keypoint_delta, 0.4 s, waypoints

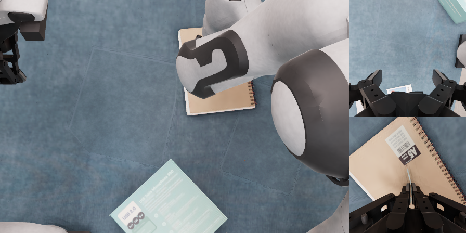R 98 982 419, 0 100 0, 89 0 -46, 3. L -249 702 322, 1 100 -1, -1 -1 -100, 85. Camera 1020, 0 96 29, 100 0 0

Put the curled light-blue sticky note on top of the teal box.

R500489501503500499495500503
